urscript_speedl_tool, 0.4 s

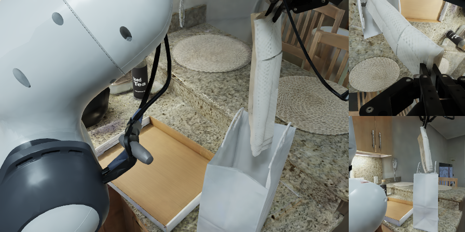R 173 211 553, -8 88 47, -82 -33 47, 9. Camera 867, 0 62 78, 100 0 0

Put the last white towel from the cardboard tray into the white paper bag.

speedl(in_tool([0.028, -0.043, 0.119, 0.00, 0.12, 0.00]), a=5)
rq_move(254)
